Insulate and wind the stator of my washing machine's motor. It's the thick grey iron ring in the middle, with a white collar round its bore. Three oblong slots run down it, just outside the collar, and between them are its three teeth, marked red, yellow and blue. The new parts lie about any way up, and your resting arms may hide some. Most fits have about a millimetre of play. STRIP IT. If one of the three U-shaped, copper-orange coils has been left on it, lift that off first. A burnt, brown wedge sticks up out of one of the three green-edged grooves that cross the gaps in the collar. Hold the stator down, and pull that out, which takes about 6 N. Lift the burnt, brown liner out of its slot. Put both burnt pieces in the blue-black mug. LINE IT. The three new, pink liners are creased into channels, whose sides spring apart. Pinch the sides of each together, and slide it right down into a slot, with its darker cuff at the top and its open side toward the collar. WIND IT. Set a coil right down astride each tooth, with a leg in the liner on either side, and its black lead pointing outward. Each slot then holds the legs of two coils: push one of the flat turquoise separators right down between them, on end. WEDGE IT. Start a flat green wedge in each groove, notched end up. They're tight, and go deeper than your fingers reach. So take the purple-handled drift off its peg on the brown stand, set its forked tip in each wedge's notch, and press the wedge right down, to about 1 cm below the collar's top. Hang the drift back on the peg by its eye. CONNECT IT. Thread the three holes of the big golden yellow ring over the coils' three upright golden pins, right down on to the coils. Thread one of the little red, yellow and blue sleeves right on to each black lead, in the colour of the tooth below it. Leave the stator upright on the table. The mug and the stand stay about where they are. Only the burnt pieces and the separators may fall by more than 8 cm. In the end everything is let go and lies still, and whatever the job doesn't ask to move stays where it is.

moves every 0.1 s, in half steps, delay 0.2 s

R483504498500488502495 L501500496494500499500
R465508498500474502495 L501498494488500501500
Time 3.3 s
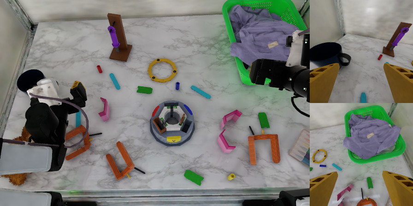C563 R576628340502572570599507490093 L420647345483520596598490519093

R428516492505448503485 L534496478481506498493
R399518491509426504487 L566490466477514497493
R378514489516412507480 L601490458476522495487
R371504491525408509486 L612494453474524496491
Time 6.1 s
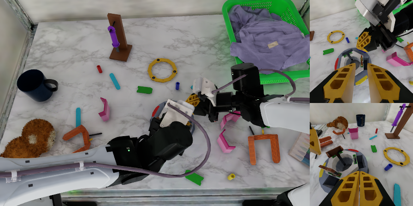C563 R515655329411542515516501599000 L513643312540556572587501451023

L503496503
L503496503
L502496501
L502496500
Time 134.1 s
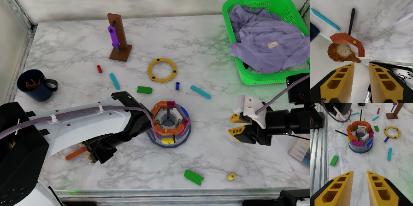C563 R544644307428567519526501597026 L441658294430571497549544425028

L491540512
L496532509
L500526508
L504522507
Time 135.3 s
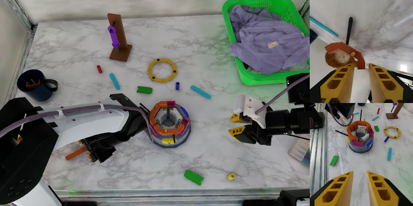C563 R544644307428567519526501597026 L440664296431572498548544425028

hold
L498498499499500502472
L498498499499498502472
L500498498498498500486
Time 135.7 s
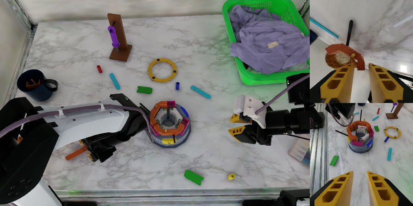C563 R544644307428567519526501597026 L440664297431572498548545425015

L500498498498498500486
L500498498498498500486
hold
hold
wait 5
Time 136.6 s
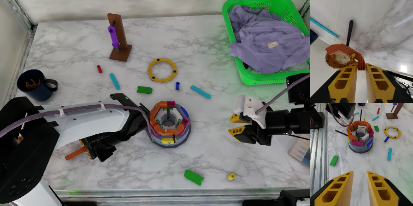C563 R544644307428567519526501597026 L440664297431572498548545425015

L497482495499500502490
L494464491497500503490
L515438501503502495490
L535418510513504487490
L571404522526506471490
L592398526534508461490
L609398526535508457490
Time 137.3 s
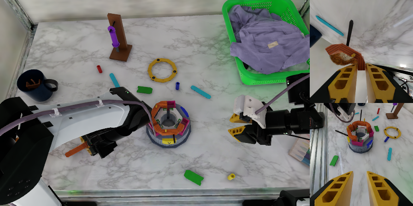C563 R544644307428567519526501597026 L444656300434575501550545426015

L609400526534506453490
L609402526532502452490
L609400526533500449490
L613398527533498447490
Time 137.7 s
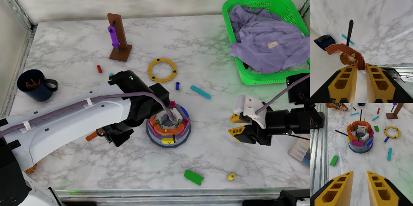C563 R544644307428567519526501597026 L462643307452586518556546431015

L615398529532498445490
L622406529530496442490
L630418529527496438490
L651448520521490430490
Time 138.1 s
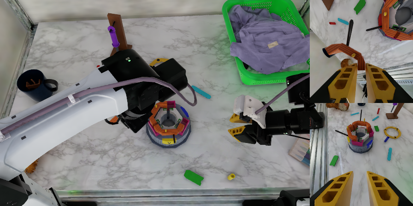C563 R544644307428567519526501597026 L479627313475591532567541438015

L672470515516486418490
L687490508511484413490
L694496506508484410490
L665506505507488424490
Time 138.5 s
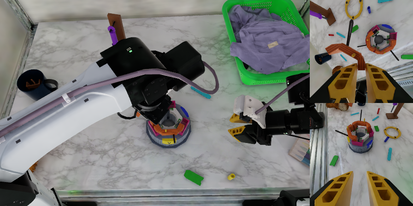C563 R544644307428567519526501597026 L495624314495593535579525444015

L634514504506490439490
L593518503504494456490
L569516505504496466490
L557500505508498472490
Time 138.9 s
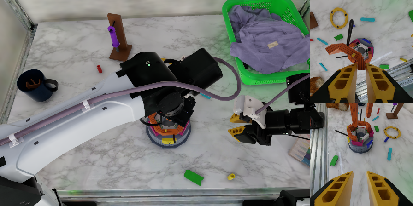C563 R544644307428567519526501597026 L509630313512593534585508449015

L555486506510500473490
L550484503508502473490
L549484501506502474490
L549484501506502474490
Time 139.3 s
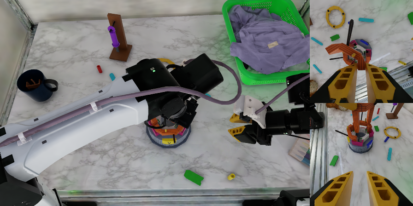C563 R544644307428567519526501597026 L510632314513593535586507450015

L549484501507502476490
L548484501507502476490
L544484502505502478490
L536484504504502481490
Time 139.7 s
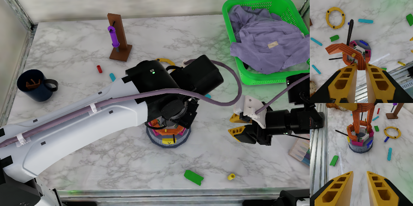C563 R544644307428567519526501597026 L512632314515592536587505450015

L528486504503502485490
L517486504502502489490
L509488502503500495490
L499486506
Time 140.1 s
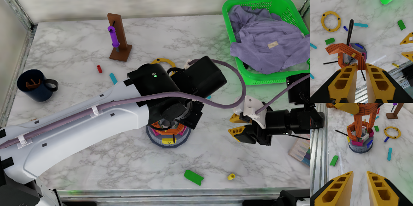C563 R544644307428567519526501597026 L516632313523591535586498449015

L496486509506498501490
L494488512506498501490
L494488512506498501490
L494488512506498501490
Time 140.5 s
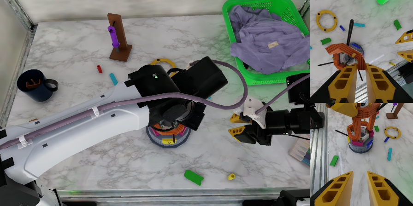C563 R544644307428567519526501597026 L517632312524591534586497449015

L494488512506498501490
L494488510506498501490
L496488507
L499490504
L499490502
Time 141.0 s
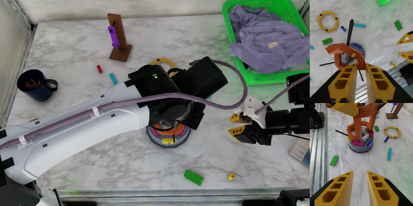C563 R544644307428567519526501597026 L517632313523590536586498449015

L500490502
L500492500
L502494500
hold
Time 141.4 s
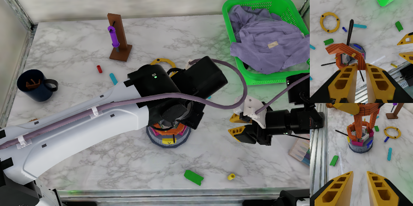C563 R544644307428567519526501597026 L516631314523590537586499450015

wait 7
L499504502
L497508503
L497514503
L496522501
L496528499
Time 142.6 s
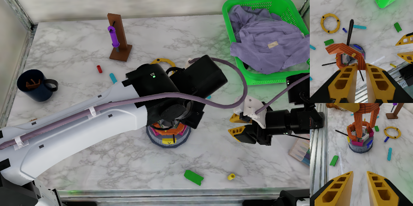C563 R544644307428567519526501597026 L517630314524590538586498450015

L491534498
L491528498
L494522499
L494516499
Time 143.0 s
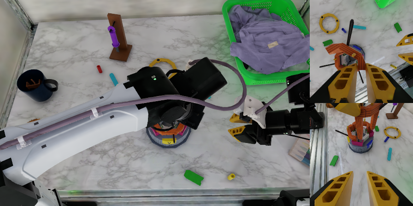C563 R544644307428567519526501597026 L517632314524589538586498450015

L491514498
L491516498
L489516496
L491514498
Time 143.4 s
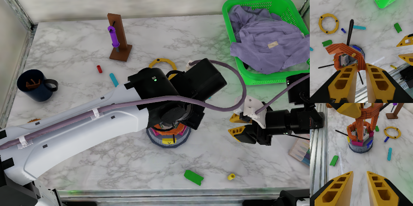C563 R544644307428567519526501597026 L517633314525589538586498449015

L494508499
hold
hold
hold
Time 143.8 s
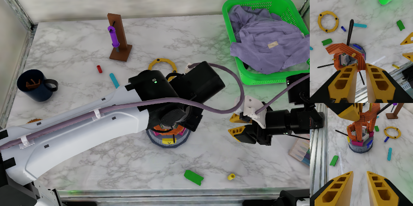C563 R544644307428567519526501597026 L516634314523590537586499449015

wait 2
L500510498497498503490
L500518498495498503490
L500524498495496505490
L500532498494496508490
L500532498494496508490
L500532498494496508490
L500532498494496508490
L500532498494496508490
L500532498494496508490
L500532498494496508490
L500530498494498508490
L500522498495498505490
L497510497
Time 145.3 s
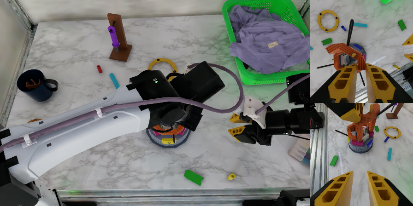C563 R544644307428567519526501597026 L516636314522590537587499450015

L497502497
L497500497
L497500497
L497500497
